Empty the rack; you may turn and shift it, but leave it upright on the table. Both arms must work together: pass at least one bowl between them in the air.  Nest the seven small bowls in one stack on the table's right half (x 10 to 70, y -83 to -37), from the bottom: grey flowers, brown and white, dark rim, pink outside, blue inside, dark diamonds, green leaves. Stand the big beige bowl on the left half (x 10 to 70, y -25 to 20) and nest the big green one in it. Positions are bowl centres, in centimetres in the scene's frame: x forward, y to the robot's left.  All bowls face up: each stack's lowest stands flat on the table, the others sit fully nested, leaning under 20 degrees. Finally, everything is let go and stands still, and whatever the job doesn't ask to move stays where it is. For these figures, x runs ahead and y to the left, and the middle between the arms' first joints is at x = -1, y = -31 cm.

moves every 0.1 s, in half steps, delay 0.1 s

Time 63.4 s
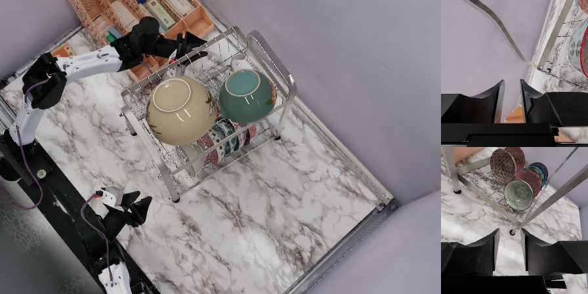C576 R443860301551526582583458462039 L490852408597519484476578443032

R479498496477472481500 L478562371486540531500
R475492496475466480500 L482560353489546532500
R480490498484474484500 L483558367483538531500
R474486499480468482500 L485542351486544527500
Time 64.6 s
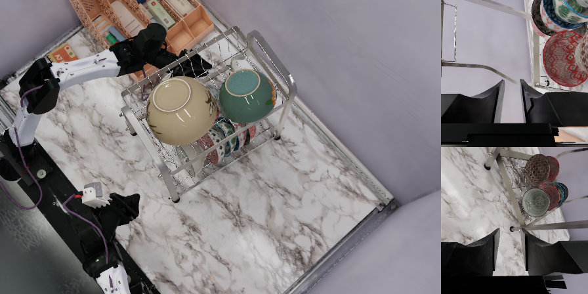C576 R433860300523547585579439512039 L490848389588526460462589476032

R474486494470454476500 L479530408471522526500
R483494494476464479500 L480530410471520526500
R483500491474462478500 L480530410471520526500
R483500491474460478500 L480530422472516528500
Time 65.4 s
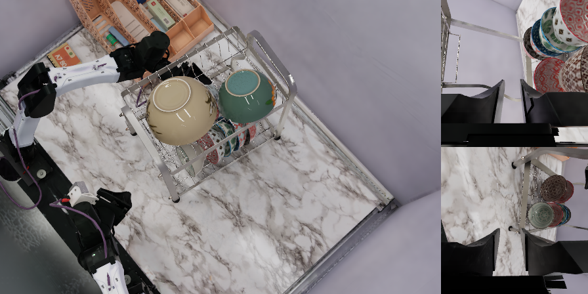C576 R428858299504564576560437550039 L489847376581527448454585473032

R491492496488476488500 L493528511496496509500
R495496496493484492500 L498516513
R498496497498488492500 L501506513
R498492501499490494500 L503504510
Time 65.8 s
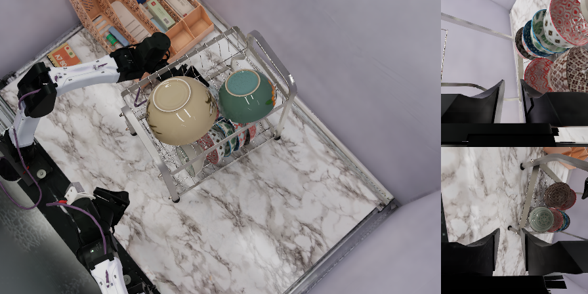C576 R427858298500570572553439559039 L488851376580530447450581469032

R499490503501492495500 L504502507
R499490503502494496500 L505502504
R499492503 L505502504
R499494503 L504502502
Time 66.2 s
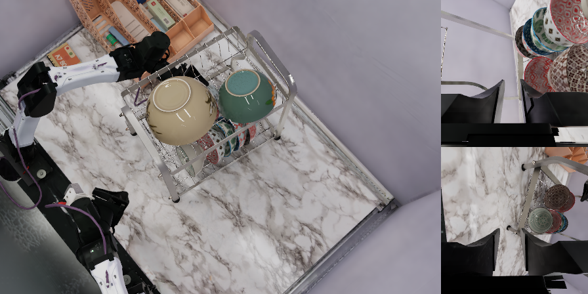C576 R427858298499570571549438562039 L487851377580530448450581469032

R499494503 L504502502
R498494501 L504502502
R500496500 L504502502
L504502502
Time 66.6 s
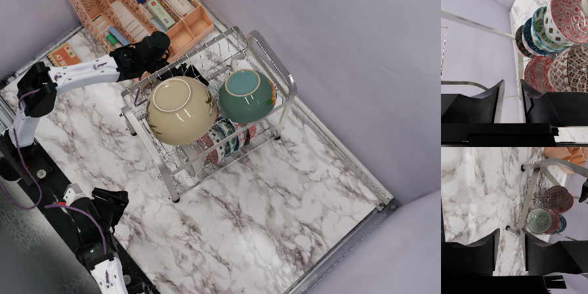C576 R427858298499570571548438562039 L487851377580530448450581469032

hold
hold
hold
hold
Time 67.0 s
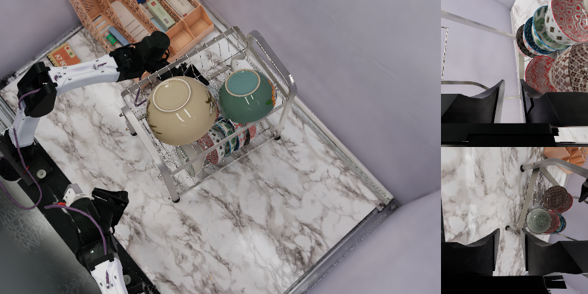C576 R427857298499570572548438561039 L488851377580530448451582470032

L502504499
R500506504 L502504499
R498514513
R497520515
R499520514
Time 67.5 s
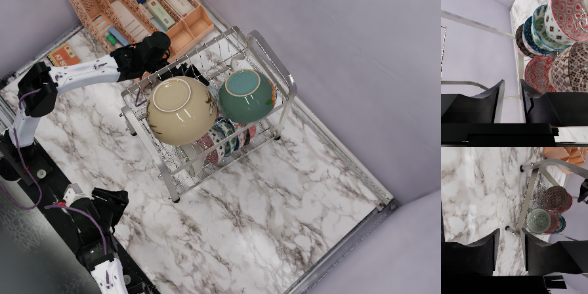C576 R427857298498569572549438561039 L488851377580530448450581470032

R498520508
R499520503
R500520500
R500520500
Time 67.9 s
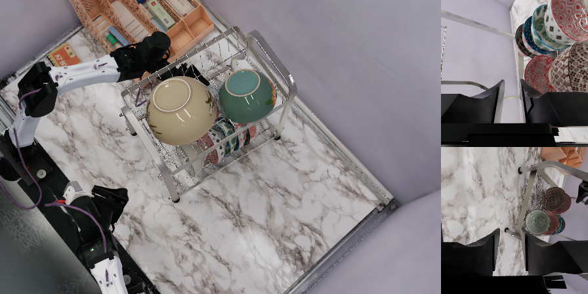C576 R426857300498568573549437560039 L488851377580530448450581470032

R500522500494498497500
R502520499494498497500
R501518497
R502510496
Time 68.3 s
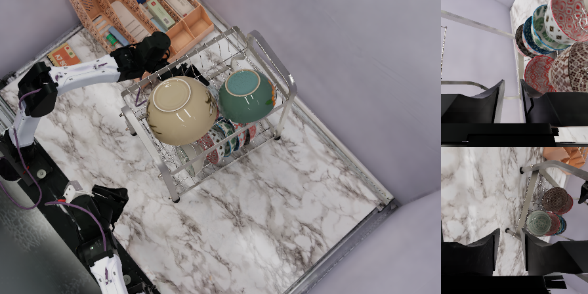C576 R426859300498570572549438561039 L488851377580530448450581470032

hold
hold
hold
hold
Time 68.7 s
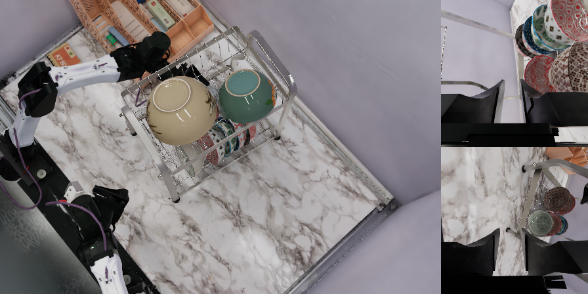C576 R426860300499570571548438562039 L488851377580530448450581470032

L506510494
L514532485
L518544480
L513544483
L504536484
